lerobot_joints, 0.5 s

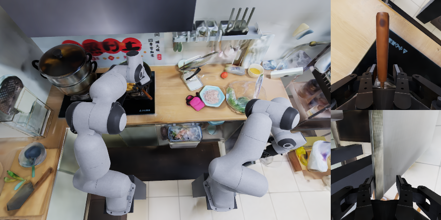R joints -24 57 -37 -118 45 116 -142, 173 -639 251, -17 57 -80, -5 -82 -57, 39. L joints -13 24 0 -105 -5 123 90, 601 156 521, -11 -6 -99, -58 81 1, 30. Camera -85 6 1531, 47 0 -88, -3 -100 -2
{"right_j1.pos": -24.1, "right_j2.pos": 57.0, "right_j3.pos": -36.8, "right_j4.pos": -117.7, "right_j5.pos": 45.1, "right_j6.pos": 116.4, "right_j7.pos": -141.5, "right_grip.pos": 45, "left_j1.pos": -12.6, "left_j2.pos": 23.6, "left_j3.pos": 0.1, "left_j4.pos": -104.7, "left_j5.pos": -5.4, "left_j6.pos": 122.9, "left_j7.pos": 89.9, "left_grip.pos": 36}

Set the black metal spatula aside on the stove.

{"right_j1.pos": -24.6, "right_j2.pos": 57.7, "right_j3.pos": -37.3, "right_j4.pos": -116.1, "right_j5.pos": 43.4, "right_j6.pos": 115.5, "right_j7.pos": -141.4, "right_grip.pos": 46, "left_j1.pos": -12.0, "left_j2.pos": 24.6, "left_j3.pos": -0.3, "left_j4.pos": -103.3, "left_j5.pos": -6.5, "left_j6.pos": 122.5, "left_j7.pos": 91.1, "left_grip.pos": 0}
